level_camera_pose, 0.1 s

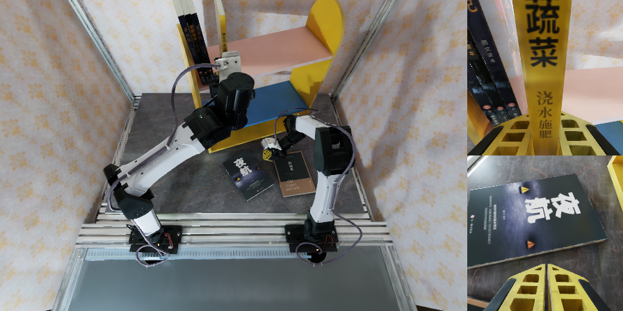R 146 804 434, -69 68 -26, -34 2 94, 0. L -23 387 484, -14 7 99, 99 -3 15, 12. Camera 854, 0 87 48, 100 0 0
R537701358431568474466502594000 L494597371486507599599497515012

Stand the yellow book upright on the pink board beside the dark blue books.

L490598373471506596595493529000
